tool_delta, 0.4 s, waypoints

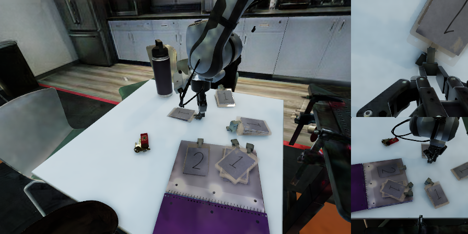R 79 439 590, 4 100 -2, -1 3 100, 20. Camera 467, -5 61 79, 100 7 0

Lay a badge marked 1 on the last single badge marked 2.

R501500501500500501480
